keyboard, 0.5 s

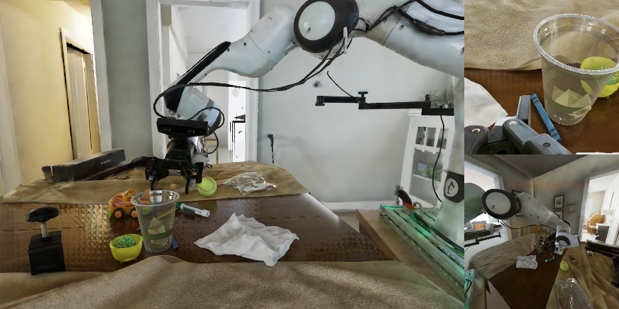R -147 181 578, -1 43 -90, -100 -8 -3, 76. Camera 282, 0 17 99, 100 0 0

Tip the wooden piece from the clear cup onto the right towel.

> a1 f15 s7 k2 e2 l2
